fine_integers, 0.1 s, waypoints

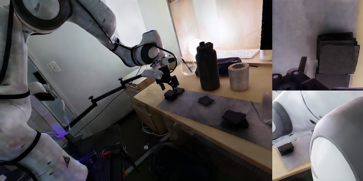R 554 295 52, 0 0 -100, -43 90 -1, 88. Camera 387 -373 457, -1 91 -42, 91 -17 -38
55414,29549,5195,-6939,30630,-78,8787

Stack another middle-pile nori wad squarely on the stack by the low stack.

55574,29124,6329,-6837,30654,-68,8800
